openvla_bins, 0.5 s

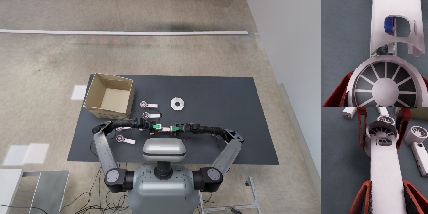R 71 187 1139, -84 11 53, 2 -97 23, 32. L -27 194 1173, 55 32 77, -1 92 -39, 57. Camera 1246, 2 -39 -92

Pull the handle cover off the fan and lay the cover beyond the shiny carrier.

149 130 128 127 128 128 0 128 128 128 128 128 128 45
